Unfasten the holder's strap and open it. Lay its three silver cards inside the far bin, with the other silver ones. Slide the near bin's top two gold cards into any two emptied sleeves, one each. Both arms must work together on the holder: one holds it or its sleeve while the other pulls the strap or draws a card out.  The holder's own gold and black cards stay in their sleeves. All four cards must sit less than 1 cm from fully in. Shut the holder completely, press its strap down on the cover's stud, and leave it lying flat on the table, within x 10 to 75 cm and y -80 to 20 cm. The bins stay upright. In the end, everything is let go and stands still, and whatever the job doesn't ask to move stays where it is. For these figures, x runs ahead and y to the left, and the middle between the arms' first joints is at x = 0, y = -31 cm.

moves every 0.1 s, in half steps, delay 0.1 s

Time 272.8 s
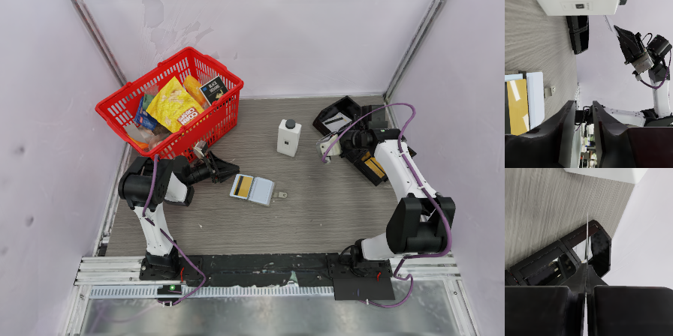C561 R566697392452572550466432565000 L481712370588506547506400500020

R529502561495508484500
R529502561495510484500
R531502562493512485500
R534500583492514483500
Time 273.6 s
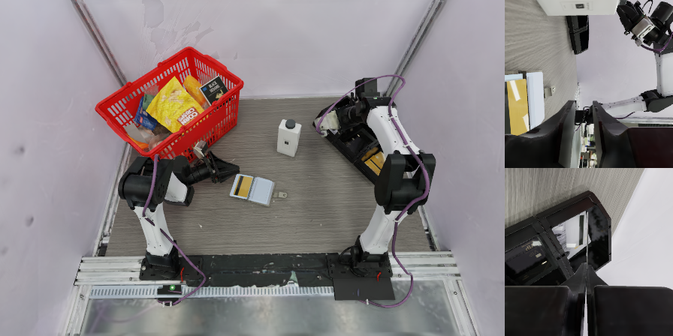C561 R573700415466581547465442574000 L481712370588506547506400500020

R529506561492514486500
R527512545490512487500
R524508534490510487500
R521500537491510489500
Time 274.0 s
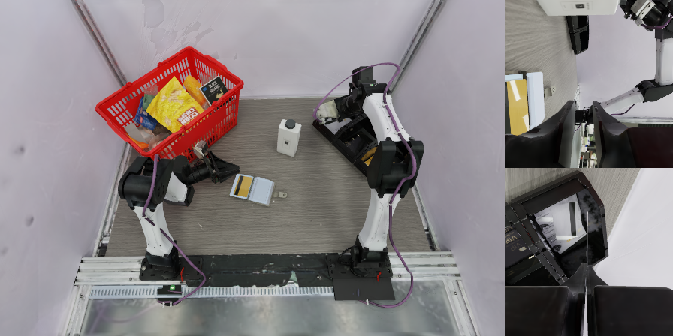C561 R576702424472584547467446577000 L481712370588506547506400500020

R519502531493510491500
R516506521493508491500
R513506513492506493500
R511502511494506492500
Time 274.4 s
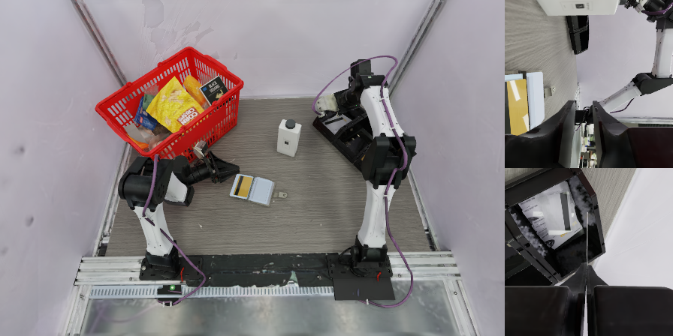C561 R579703430477586545468449580000 L481712370588506547506400500020

R510498513495504494500
R510500513495504494500
R510500513495504494500
R508502507495504494500
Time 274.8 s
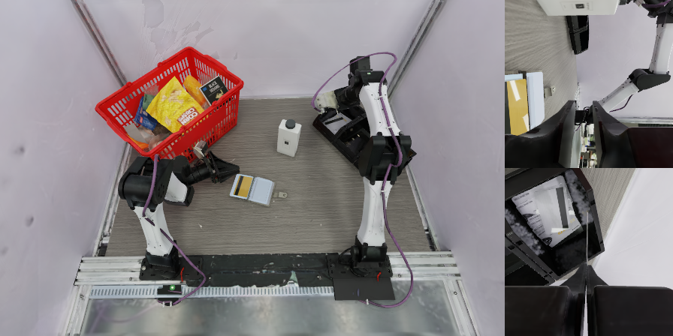C561 R580703434478587545469451581000 L481712370588506547506400500020

R507502499496502495500
R505500494496502495500
R502496496
R503494498
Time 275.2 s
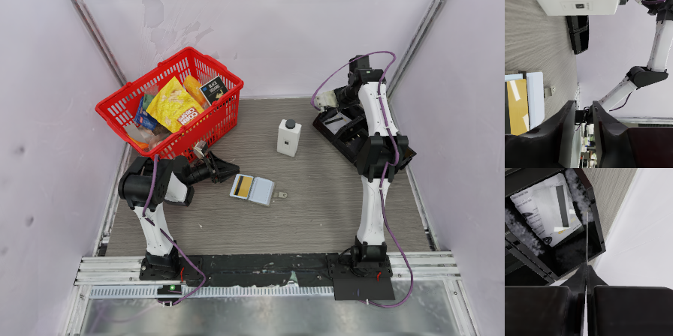C561 R580704434479588543469452582000 L481712370588506547506400500020

R503494500
R501494502
R500496503
hold
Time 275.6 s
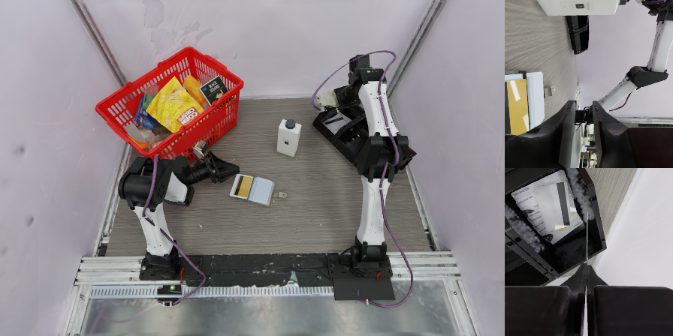C561 R581703434481588543469453583000 L481712370588506547506400500020

hold
R497504500
hold
hold
